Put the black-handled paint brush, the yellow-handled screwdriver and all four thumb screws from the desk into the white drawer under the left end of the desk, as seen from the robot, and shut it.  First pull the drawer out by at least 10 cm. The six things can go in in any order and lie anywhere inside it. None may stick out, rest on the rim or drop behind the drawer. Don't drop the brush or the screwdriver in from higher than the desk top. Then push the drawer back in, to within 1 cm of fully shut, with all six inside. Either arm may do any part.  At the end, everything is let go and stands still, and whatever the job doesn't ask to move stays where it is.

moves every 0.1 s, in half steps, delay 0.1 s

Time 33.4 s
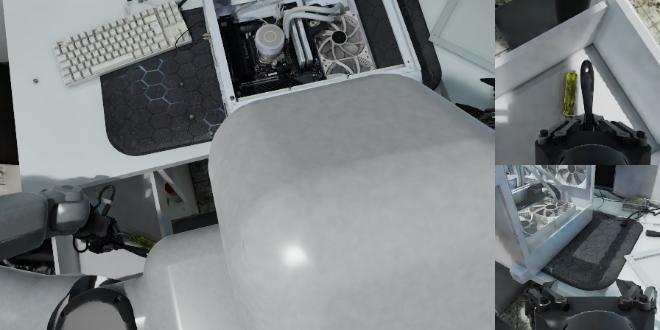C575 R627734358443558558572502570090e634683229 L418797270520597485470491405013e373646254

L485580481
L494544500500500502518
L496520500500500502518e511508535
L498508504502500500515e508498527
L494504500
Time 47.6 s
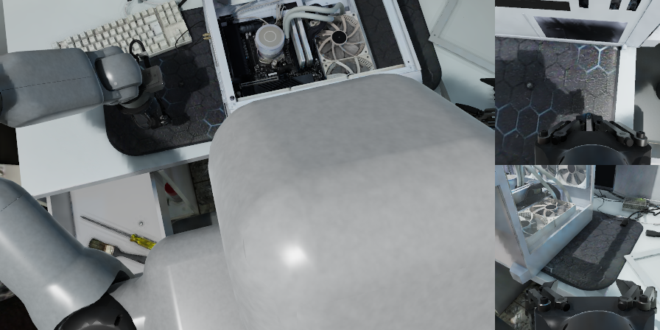C575 R627734358443558558572502570090e634683229 L452753341521597511533503406010e402611293

L414506397490494505491e464474439
L422510394490494505492e468478443
L428514390490494505491
L452532388490496503492
L472546390492496503492
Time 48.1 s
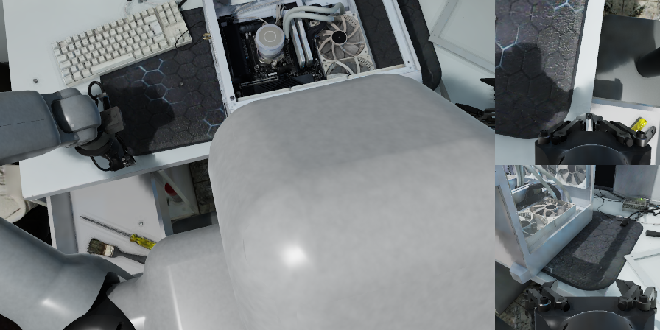C575 R627734358443558558572502570090e634683229 L432755316516599503537497407010e393607279

L494572399492498499491
L507592410492498497492
L509610434494498498491
L507620454
L504620476
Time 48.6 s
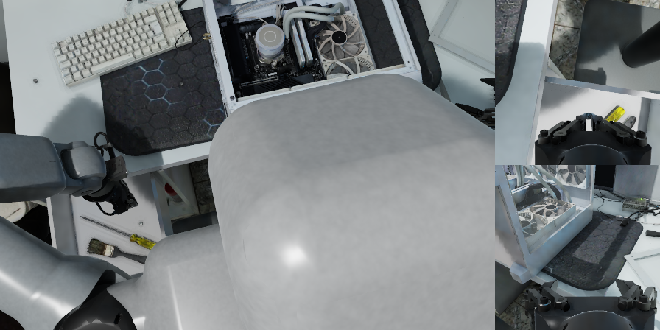C575 R627734358443558558572502570090e634683229 L431777295516599499538493408010e388622281

L503614484500500498492e494610524
L503614492e497610514
L500616494502496498492
L498596498
L494574500
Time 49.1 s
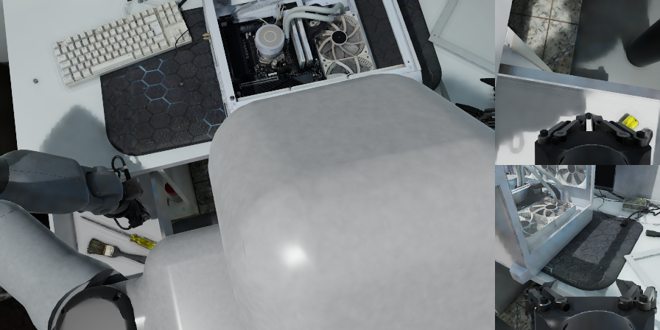C575 R627734358443558558572502570090e634683229 L433805291518598499539492408010e388647288

L496542506502500502518
L496520504502500500518
L498506504500500500514
L496504502e505500508
L498502502
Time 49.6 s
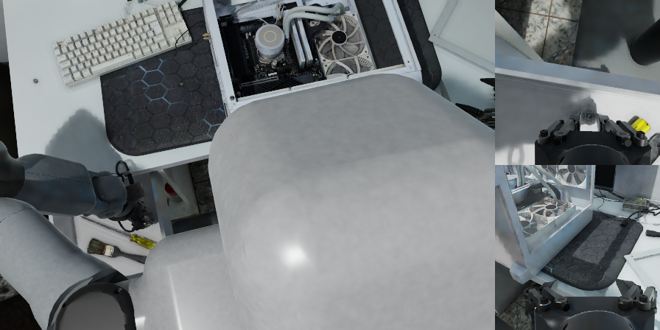C575 R627734358443558558572502570090e634683229 L433812291518598500539492408026e390655290

L496502502
L496502502
L496502502
hold
hold
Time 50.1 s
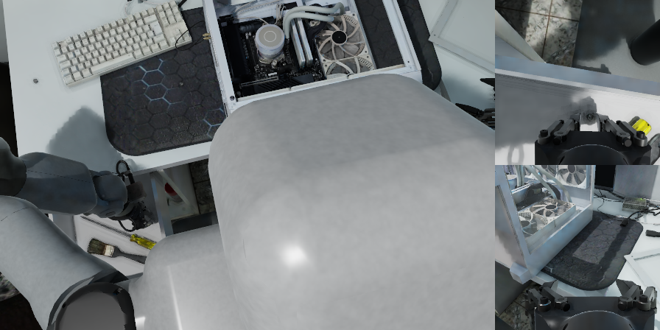C575 R627734358443558558572502570090e634683229 L432813292518598500539493408026e390653290

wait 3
L498468500
L498436500
L502404502498500498500
L504386498496500496500
L509380509496498496500
L515382513e480410446
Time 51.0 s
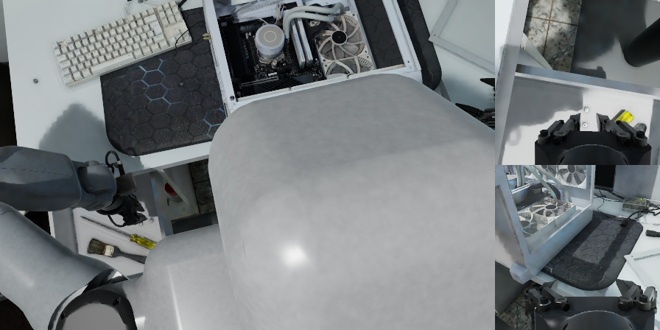C575 R627734358443558558572502570090e634683229 L432793292518598498539490408026e387638285

L528384530e489418455
L539386541498500496500
L547392564500500496500
L548402580
L549422590506500500500
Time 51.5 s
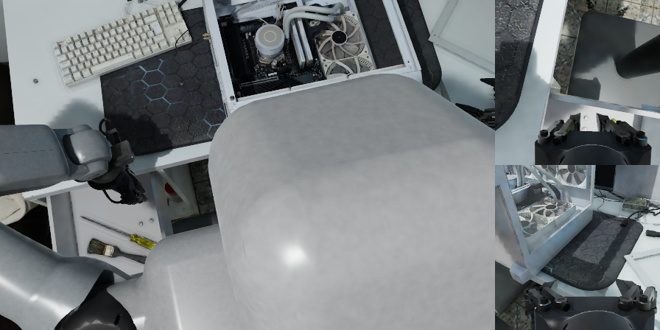C575 R627734358443558558572502570090e634683229 L439765302520598496541487409026e387618279

L545438600508498499500e547454538
L536458613510496499500e554466550
L526472630512498501500
L524488634510496499500
L522498636512494499500
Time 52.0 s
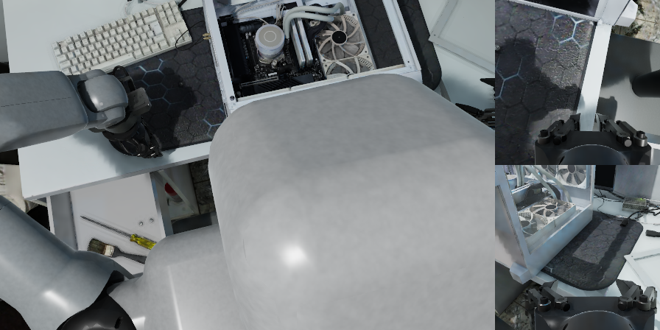C575 R627734358443558558572502570090e634683229 L449754328521598502543493410026e398611289

L518506638512492499500
L518508636512492499500e552522558
L516508636514492501500e554524556
L514508631514494501500
L512506601510494499500
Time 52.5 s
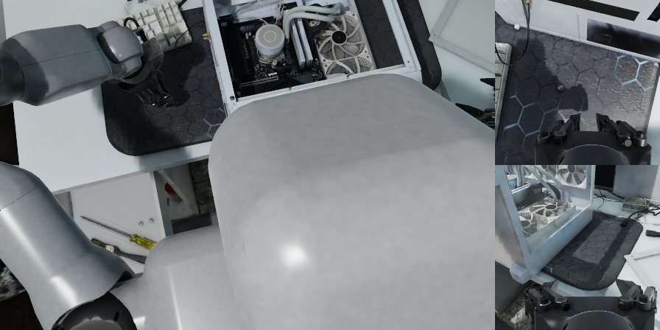C575 R627734358443558558572502570090e634683229 L454756361520597514548502412026e409616302

L510502577508494501500
L507500539
L505498514
hold
hold
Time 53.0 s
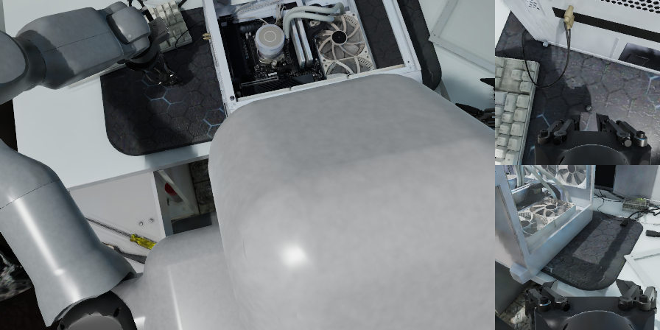C575 R627734358443558558572502570090e634683229 L455756374520596519551506414026e414621307

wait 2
L508518503
L512538505
L512542503
L508532505
L506522506
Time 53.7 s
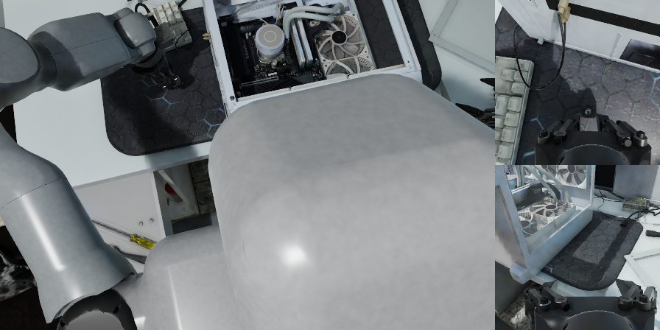C575 R627734358443558558572502570090e634683229 L457763375519596518551506414026e415625309

L506520506
L506510504500500498474
L504502502500500498474
L500502504500500500484
L500500504500500500492
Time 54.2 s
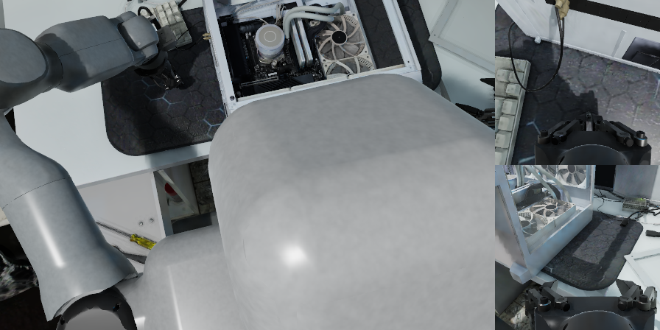C575 R627734358443558558572502570090e634683229 L458766375520596518551505414010e416628311

L500500502500500500491
L500500500500500500491
L494472496
L489444491
L483430491
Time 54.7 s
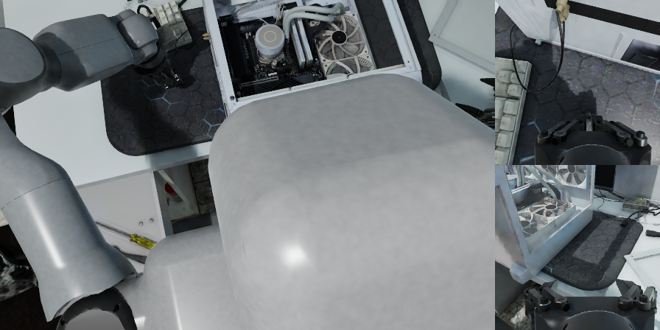C575 R627734358443558558572502570090e634683229 L457762375520596518551505414010e415626310

L485434487
L491464489
L494488496
L498502494
L496502496
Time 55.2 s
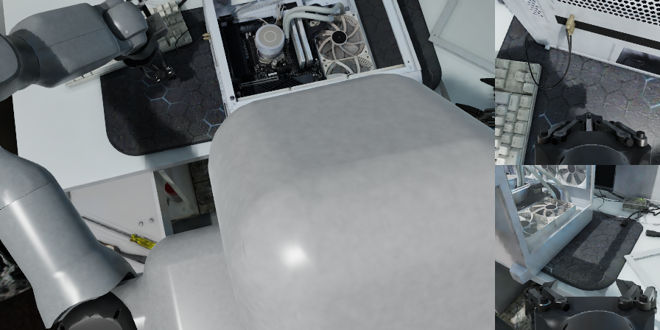C575 R627734358443558558572502570090e634683229 L455752374520596518551506414010e413618305

L496502498
L496500498
hold
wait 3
L486500471498500502491
L470502442496500502491
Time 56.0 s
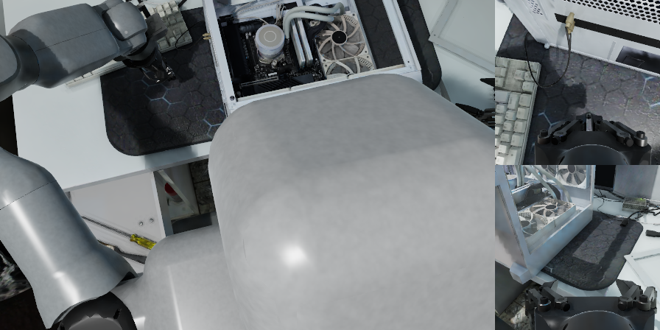C575 R627734358443558558572502570090e634683229 L454752372520596518551505414010e412617304

L453502406492502503491
L448502386490502503491
L447502376490500503491
L447504374490500505491e470458448
L452504372490500505491e478458450
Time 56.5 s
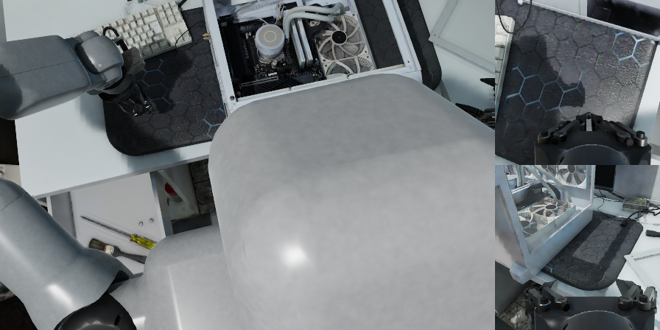C575 R627734358443558558572502570090e634683229 L441753348517598511551501414010e402611293

L456504372490500503491
L458510368490498503491
L464514369492498503491
L469528373492500503491
L475542380492500501491
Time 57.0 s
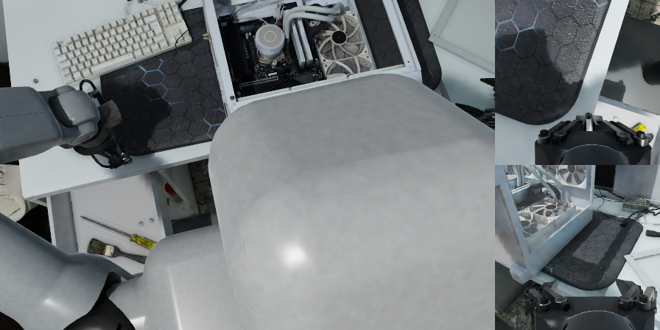C575 R627734358443558558572502570090e634683229 L430755316512599504552497415010e394606281

L478570398494498502491
L479594410e479562516
L481612430e478588528
L478620448498498502492
L474618474502498502492
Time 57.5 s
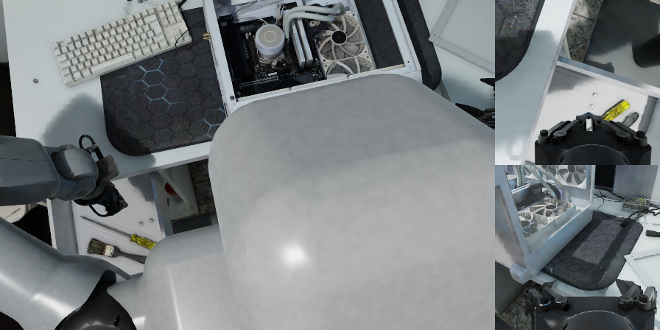C575 R627734358443558558572502570090e634683229 L423777294511599501553495415010e388619280

L473612484
L468612494504500500492e489602509
L468612500506500502492e492604503
L476594502
L488576505
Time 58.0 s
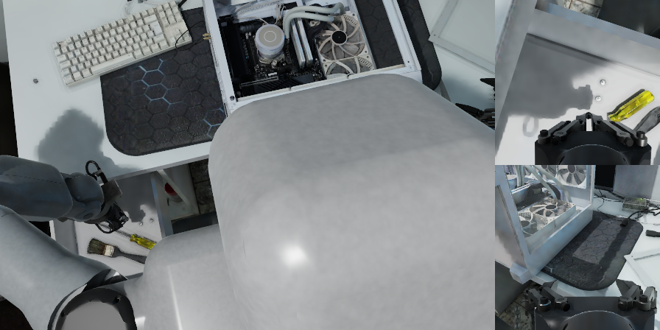C575 R627734358443558558572502570090e634683229 L417804290510599503553497415010e386643285

L495544510502500500518
L499520508502500500518
L501506508502500500515
L504502506
L502502506
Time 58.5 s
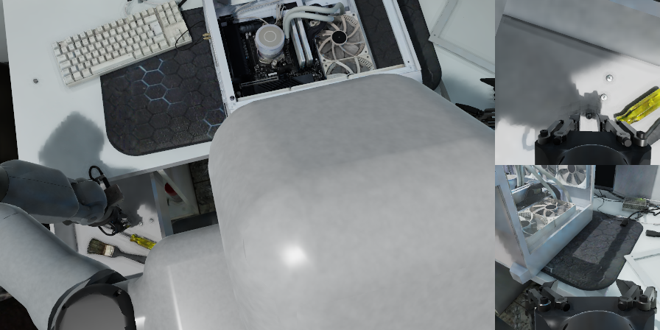C575 R627734358443558558572502570090e634683229 L416812290509600503554498416026e387651286

L502502506
L502500506
L502500504
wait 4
L500468498498498500500
L500434496
L497400488494492500500
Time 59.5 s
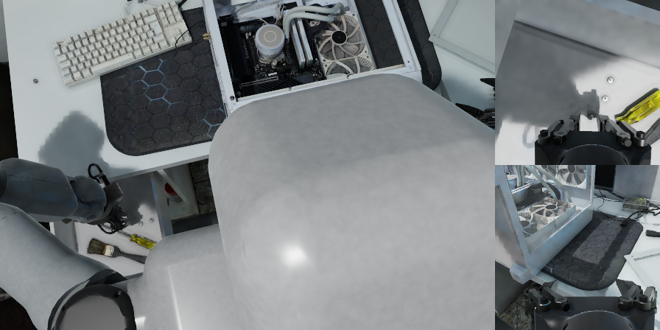C575 R627734358443558558572502570090e634683229 L416808291509600504554498416026e386647285

L494384477492488499500
L491374489492484497500e470396418
L488370493490482497500e477398412
L479372518492480497500
L471376534494478498500
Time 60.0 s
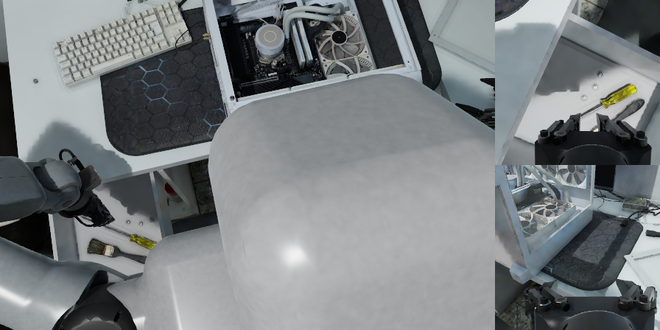C575 R627734358443558558572502570090e634683229 L413779289510599497564491424026e381623270

L457392559498478498500
L452406575498478498500e527430490
L439428594502478500500e531450514
L432442605506480500500
L429462611508480501500
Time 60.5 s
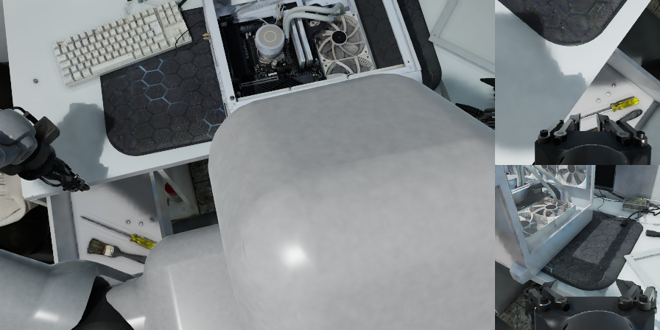C575 R627734358443558558572502570090e634683229 L403755306514599497577487438026e385607265

L425474621510478501500
L425492619512478503500
L421504618512480503500e512532555
L423512617512480503500e511540561
L417516618516480505500
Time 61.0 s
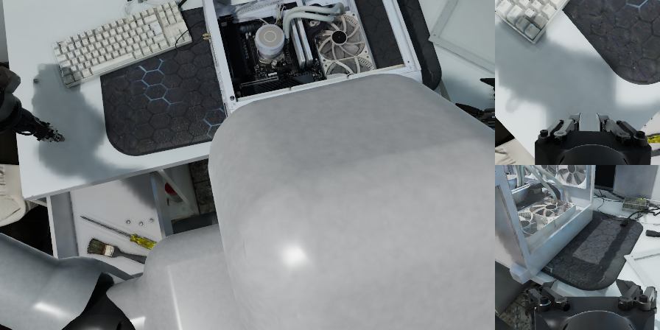C575 R627734358443558558572502570090e634683229 L386751336514599509587492452026e387611274

L421520614516480505500
L421520612516480505500
L423516613516482507500
L424514609516482507500
L441508588514486507500
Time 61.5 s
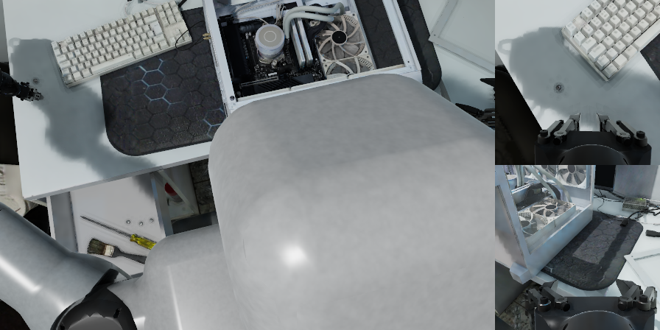C575 R627734358443558558572502570090e634683229 L367756364507597524594502467026e390626287

L451506562510488505500
L474502530506494502500
L487500507
hold
hold
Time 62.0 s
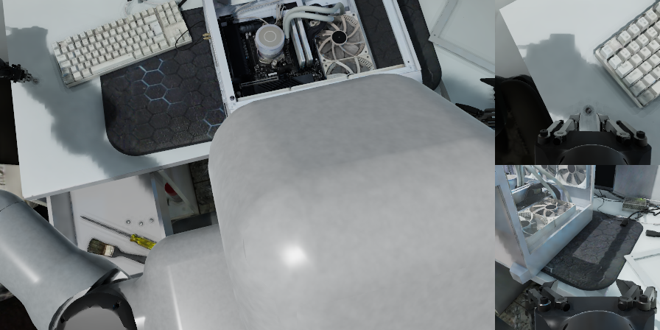C575 R627734358443558558572502570090e634683229 L360757375502595531596506473026e392634292

hold
L500520502
L502542506
L504546506
L503534508
L499522508
L502518506
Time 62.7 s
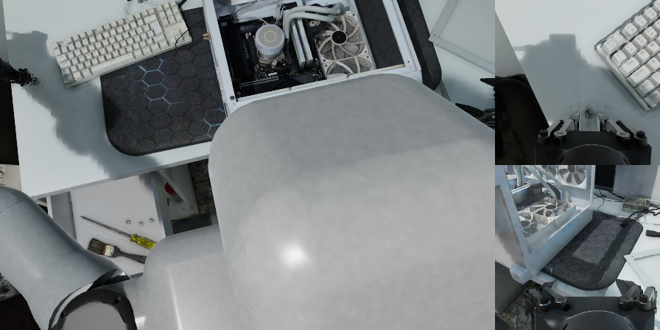C575 R627734358443558558572502570090e634683229 L360765377502595530596506473026e393640294

L502510504500500500474
L502504504500500500474
L502502502500500500484
L502502500500500500491
L502502500500500500491
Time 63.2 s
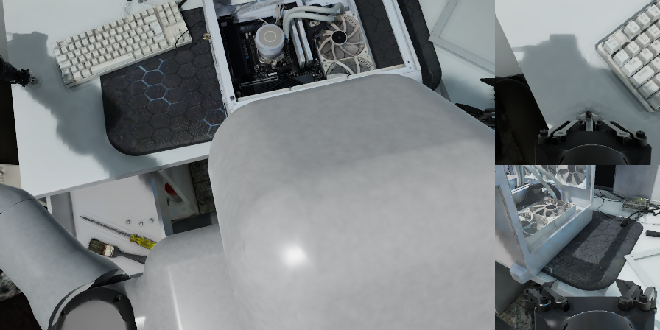C575 R627734358443558558572502570090e634683229 L360766377502595531596506473010e394642295

L502502500500500500491
L501474492
L501446484
L494430479
L494436475
L497466482
L497490492
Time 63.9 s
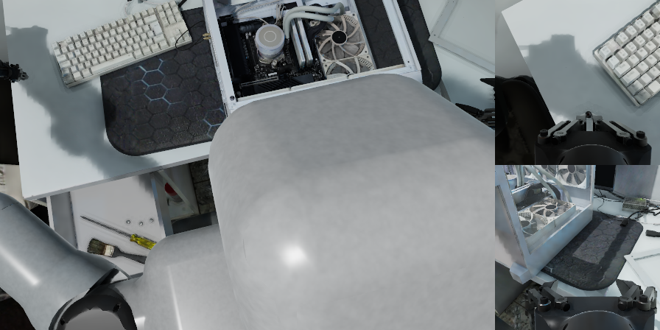C575 R627734358443558558572502570090e634683229 L360754375502595531596506473010e391631290

L498504494
L496502494
L496502496
L496500496
L496500498
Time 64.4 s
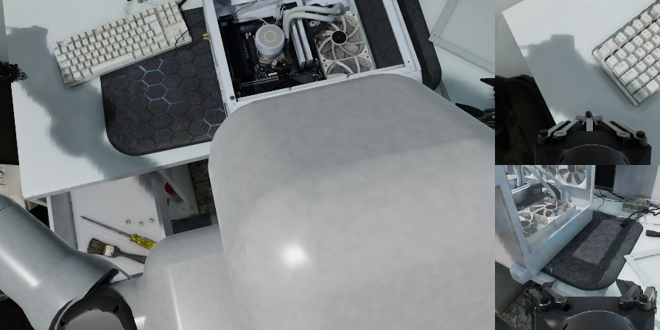C575 R627734358443558558572502570090e634683229 L360753374503595531596506473010e391629289

L496500498
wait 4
L520498475496502498491
L540496449494506496491
L570498419492508493491
L588498400490510493491
L600498391489512491491
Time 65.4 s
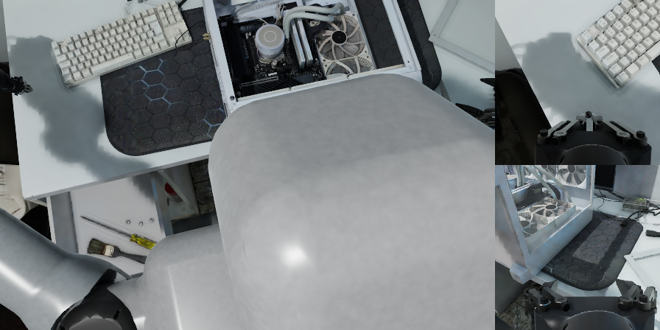C575 R627734358443558558572502570090e634683229 L367752362505596527595504470010e388622282

L599498391491512491491
L597498389490512493491
L597498387490510493491e498452450
L597498389492510493491e501456454
L593500389492510493491
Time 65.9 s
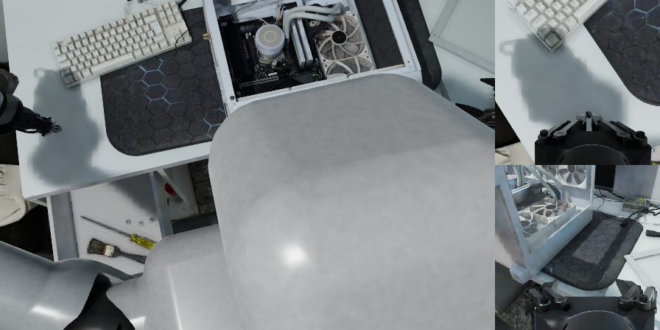C575 R627734358443558558572502570090e634683229 L389751335511598519592497462010e385610268

L595508389492508493491
L593512389492506495491
L591530391492504495491e499494484
L586546398494502494491e496510500
L573576415494500496491
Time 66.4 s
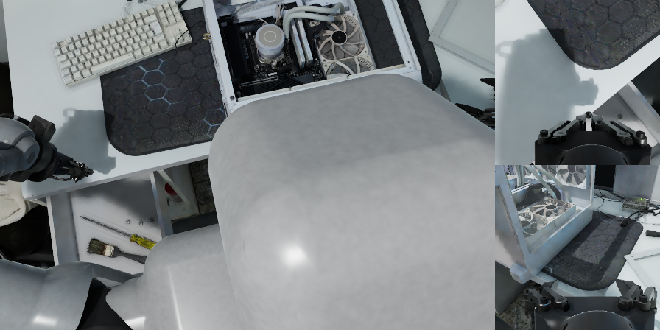C575 R627734358443558558572502570090e634683229 L409756310515598514590493458010e383608259

L561598430496498496491
L549616456500496496491
L538624471502496498491e475620534
L525622488504498500491e485618537
L520616498
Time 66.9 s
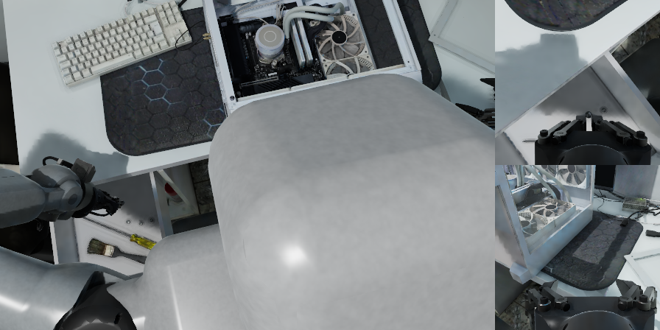C575 R627734358443558558572502570090e634683229 L421782297515598514591491460010e379627267

L514614507504500500491
L511614511504502502491
L506596506
L504576506e518568527
L500544506502500500517e511538515
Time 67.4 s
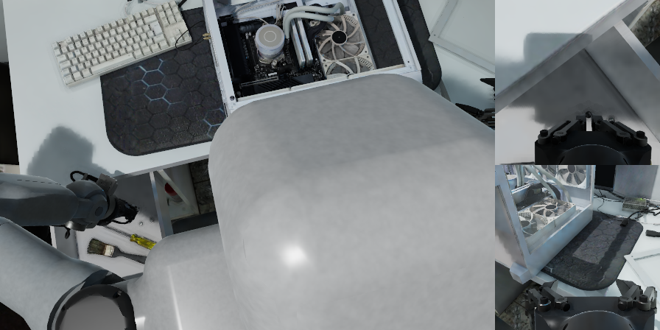C575 R627734358443558558572502570090e634683229 L424808298515598516591493459010e382650279

L504520504502500500517
L504506504500500500515
L504502500
L504500502
L504500502
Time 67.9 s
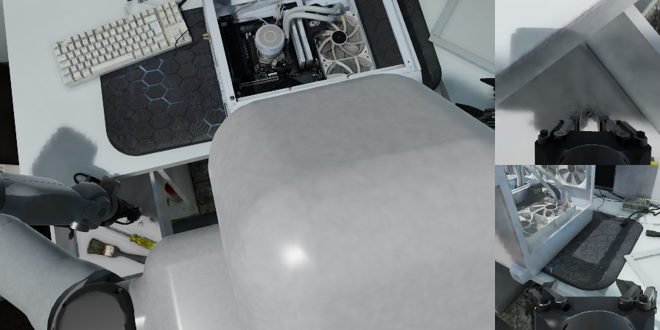C575 R627734358443558558572502570090e634683229 L424813298514598517591494459026e384654281

L504500502
L504500502
L504500502
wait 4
L505472490504498500500
L507444481508494499500
L522424446516486495500
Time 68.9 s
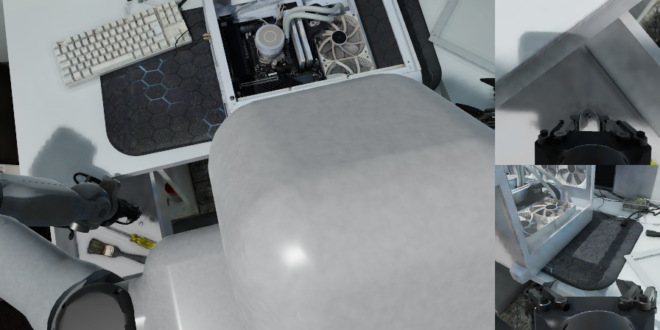C575 R627734358443558558572502570090e634683229 L424809298514597519591495460026e382653277

L534416418526478496500
L548416391527472494500
L556418392527470494500
L552416398524468496493e475504350
L550414397520466496493e486504342
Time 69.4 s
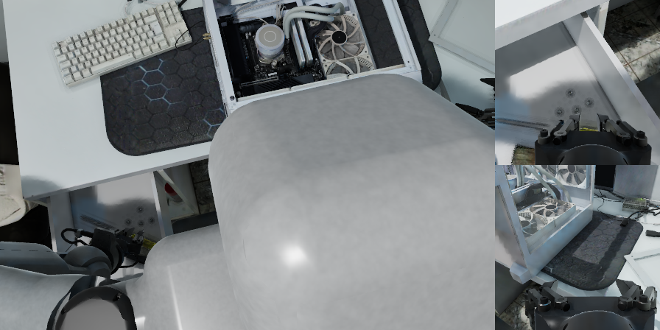C575 R627734358443558558572502570090e634683229 L430789279508589545598502479025e373647249

L544414399518464495489
L540416397516464497492
L528440394512466499491
L521462387508468501494e543496335
L498494398506474502494
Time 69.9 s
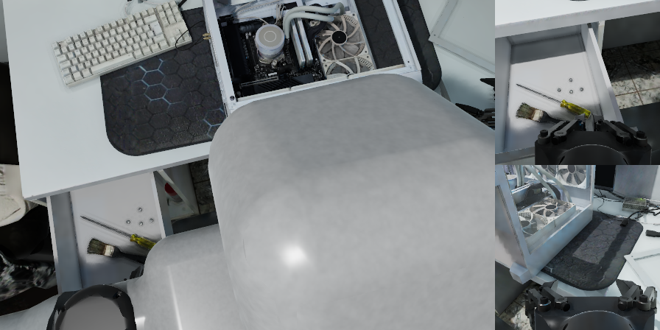C575 R627734358443558558572502570090e634683229 L439770255493580560600503508010e375648212

L489520409506480502500
L472548440506486506495e567508383
L469568460506488506500e570522393
L464564493508492507500
L469556506506494506500
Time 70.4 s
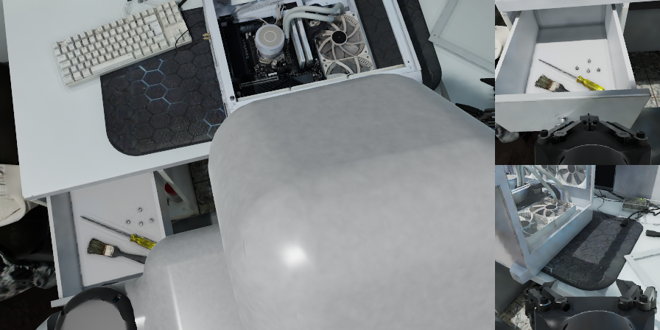C575 R627734358443558558572502570090e634683229 L435779239482576562597505522000e389650183

L483530509
L496510502
hold
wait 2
L499500518
L493500534
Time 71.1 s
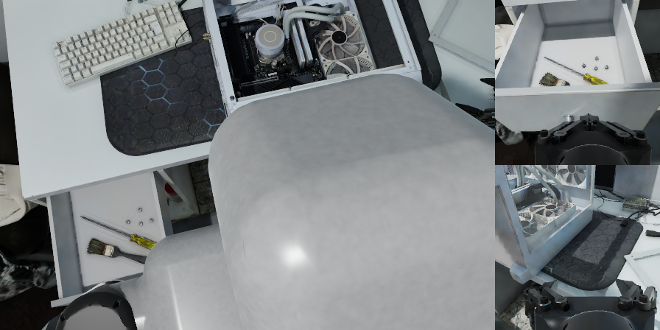C575 R627734358443558558572502570090e634683229 L431784240478574563597507525000e393654179

L488496553
L485496563
L482496585
L475492612
L470488630506500500500
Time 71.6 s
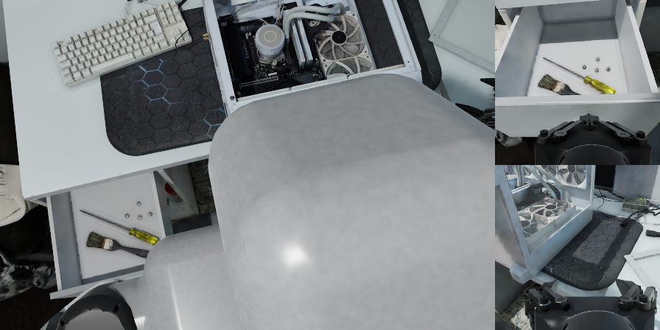C575 R627734358443558558572502570090e634683229 L428786252479576561597507525000e391657182

L470486632506500500500e504534504
L470486632506502500500e512544499
L470486630508500501500
L470486630508500501500
L468488630506498500500
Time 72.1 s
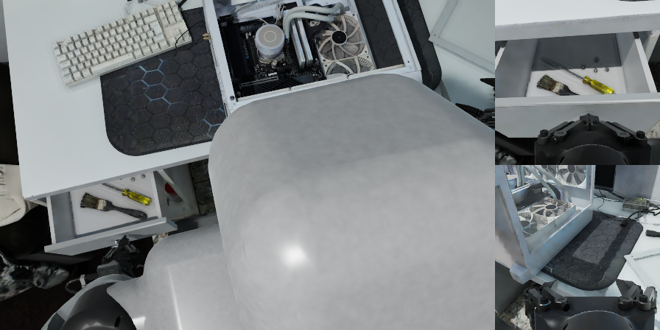C575 R627734358443558558572502570090e634683229 L422786281479576561597507524000e391668184

L471488622
L471488614
L477490589e519560517
L481492569e517548513
L487496545
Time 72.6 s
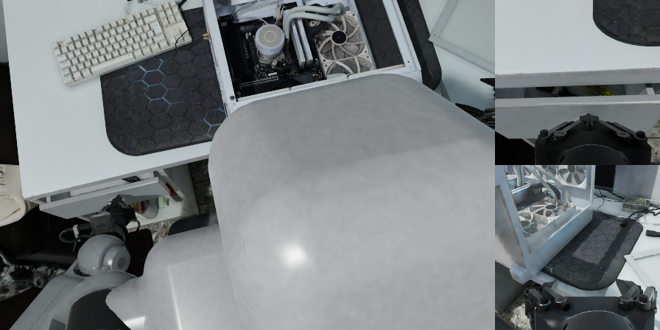C575 R627734358443558558572502570090e634683229 L416785306479575562597506524000e394683190

L487496533
L495496518
L495496508
L498498504
L498498504
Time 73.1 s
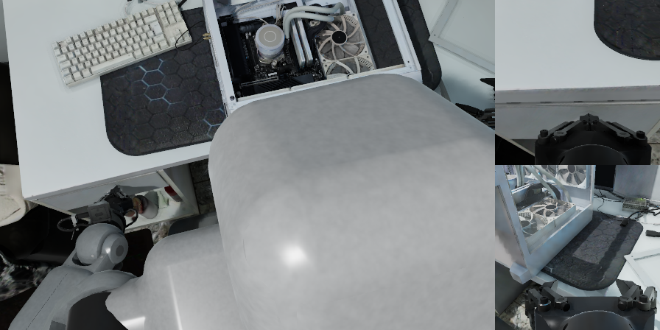C575 R627734358443558558572502570090e634683229 L415784311479575563597506525000e395686191

L498498504
L498498504
L498498504
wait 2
L505484480502500500514
L511470461500500500510
L521462439498502500533
L523454434500502500525
L523464440498502500540
L520472453498502498529
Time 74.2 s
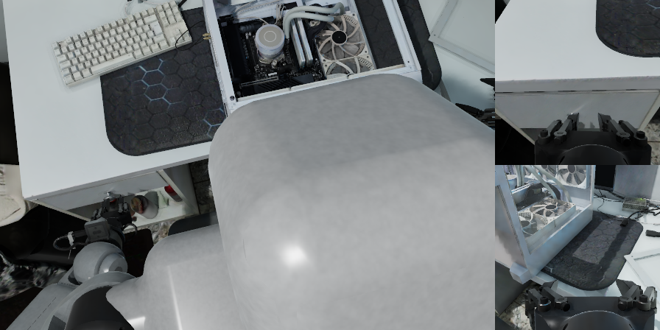C575 R627734358443558558572502570090e634683229 L417776300478574564596507525036e392674187

L512484475498502498519e501474486
L507496488498502500505e507494488
L504500494
L504502494
L504502494
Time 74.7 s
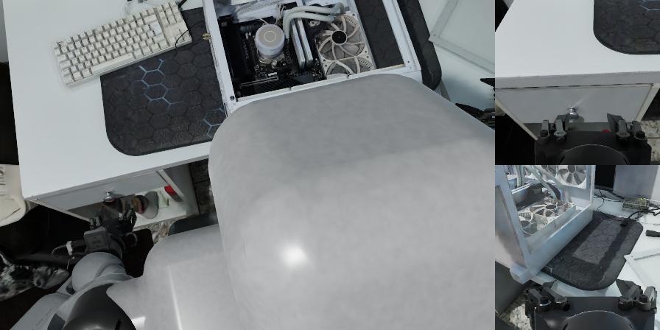C575 R627734358443558558572502570090e634683229 L418773296479574564597507525060e391669185

L504502494
L502502496
hold
hold
hold
